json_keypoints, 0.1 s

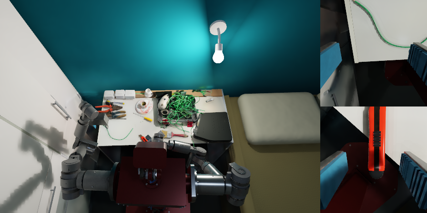R 292 58 54, 14 23 -96, 70 -71 -7, 57. L 373 381 146, 2 -2 -100, 0 -100 2, 74. Camera -116 -49 1344, 48 3 -88, 4 -100 -2
{"right": {"points": [274.5, 30.2, 169.2, 264.9, 85.2, 56.3, 318.2, 30.6, 51.1]}, "left": {"points": [371.0, 383.8, 265.7, 373.4, 334.4, 146.7, 373.4, 428.4, 144.8]}}

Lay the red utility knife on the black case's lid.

{"right": {"points": [278.7, 32.0, 169.5, 268.8, 86.3, 56.4, 321.5, 32.0, 51.2]}}
